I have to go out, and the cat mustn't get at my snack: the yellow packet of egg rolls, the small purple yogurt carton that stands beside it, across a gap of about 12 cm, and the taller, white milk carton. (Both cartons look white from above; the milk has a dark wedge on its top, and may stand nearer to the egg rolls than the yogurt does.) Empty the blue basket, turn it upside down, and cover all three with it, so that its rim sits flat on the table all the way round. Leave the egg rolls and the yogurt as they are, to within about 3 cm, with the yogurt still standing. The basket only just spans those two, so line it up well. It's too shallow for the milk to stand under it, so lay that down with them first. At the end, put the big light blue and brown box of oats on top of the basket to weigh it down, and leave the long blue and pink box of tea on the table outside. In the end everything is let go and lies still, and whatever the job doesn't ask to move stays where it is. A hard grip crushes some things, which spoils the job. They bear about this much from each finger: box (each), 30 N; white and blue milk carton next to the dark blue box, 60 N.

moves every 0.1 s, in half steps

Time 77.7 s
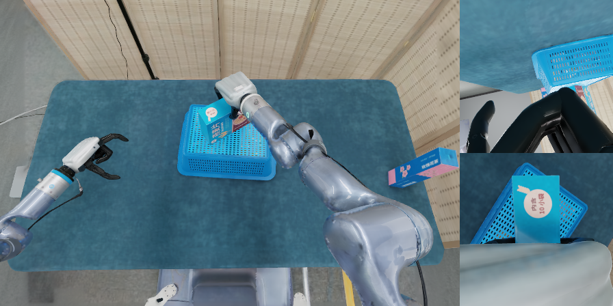C568 R496656344473596494451491587047e542577252 L417676312585553500512481597101e386608228

R502508501
R503506500
hold
hold
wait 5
R501502498500500500536
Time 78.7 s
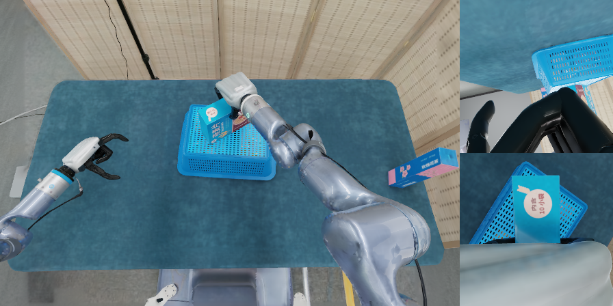C568 R496656345473596495451491587047e542578252 L417676312585553500512481597101e386608228

R500502500500500500536
R500502500500500500529
R501502498500500500507
hold
hold
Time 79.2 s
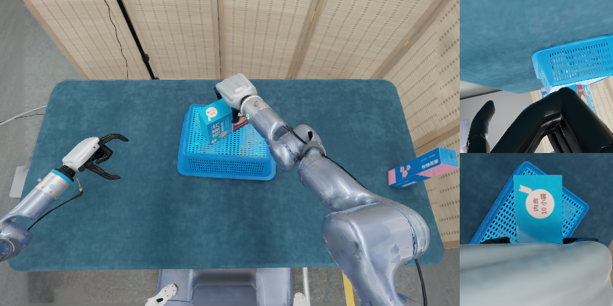C568 R496657344473596495451491587072e542578252 L417676312585553500512481597101e386608228

hold
R500476503
R503456502
R506440499502498501507
R509442491500498500507
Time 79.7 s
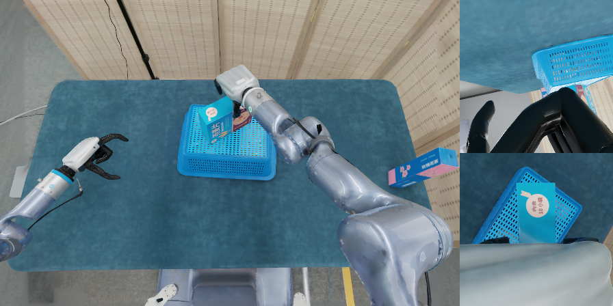C568 R497648344473596495451490586074e545573250 L417676312585553500512481597102e386608228

R519442477500500500519
R525442461500500500517
R521446463500500500519
R519454469500502500513
R510476483500500500508
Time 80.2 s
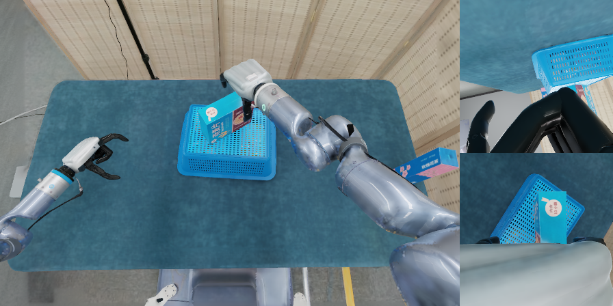C568 R502636337473596495451491587098e549560244 L417676312585553500512481597102e386608228

R503492495
hold
hold
hold
hold
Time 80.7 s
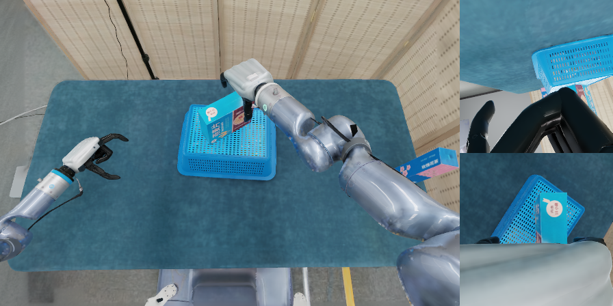C568 R502635336473596495451491586098e550559243 L417676312585553500512481597102e386608228

hold
hold
hold
hold
hold
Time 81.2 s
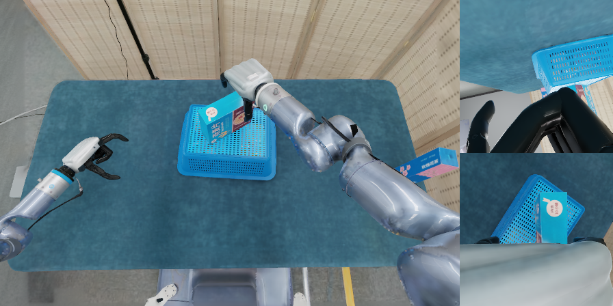C568 R502635336473596495451491586098e550559243 L417676312585553500512481597102e386608228

hold
hold
hold
hold
hold
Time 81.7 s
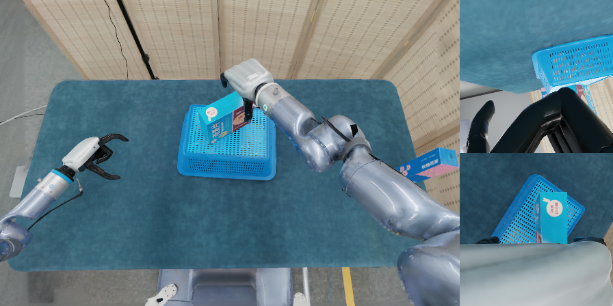C568 R502635336473596495451491586098e550559243 L417676312585553500512481597102e386608228

done
